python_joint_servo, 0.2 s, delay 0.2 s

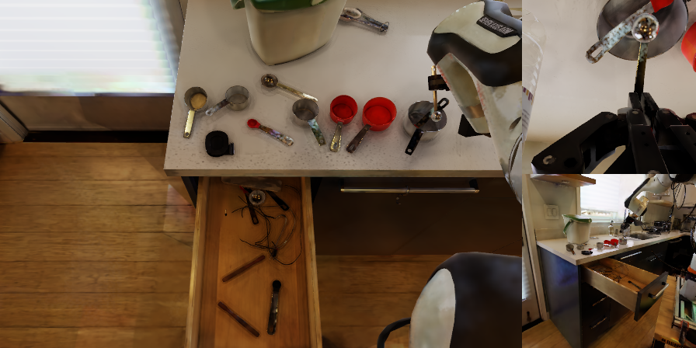R joints -21 18 -13 -109 45 151 -63, 623 -382 114, 56 -5 -83, 10 99 1, 8. Camera 224 104 691, 44 -11 -89, -24 -97 0
arm.servo_j([-0.369, 0.308, -0.232, -1.907, 0.789, 2.644, -1.099])
arm.gripper.move(0.008)

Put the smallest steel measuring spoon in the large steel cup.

arm.servo_j([-0.387, 0.357, -0.197, -1.917, 0.863, 2.695, -1.170])
arm.gripper.move(0.000)
